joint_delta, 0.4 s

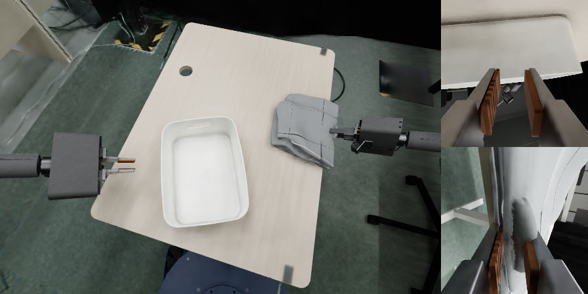R joints 0 41 -49 -13 -57 -28, 596 -343 15, 35 81 -46, 13 45 88, 11. L joints -1 16 -99 30 -41 108, 461 229 106, 17 -84 -52, 98 14 10, 17. Base. Head 0 67. Camera 301 0 595, 39 1 -92, 0 -100 -1

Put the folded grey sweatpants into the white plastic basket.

R564436339381581649489 L500500500500500500501 B500500500 E500501
